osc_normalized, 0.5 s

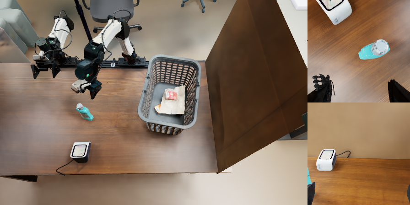R 246 -242 212, 100 9 1, 9 -100 -2, 104. L 400 56 270, 40 -33 -85, -58 -81 4, 62. Camera 919 392 1192, -45 1 -89, 0 100 1

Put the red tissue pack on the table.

[0.000, 0.000, 0.000, 0.000, 0.000, 0.000, -0.99, -0.044, 0.354, 0.098, -0.031, 0.017, 0.362, -0.30]
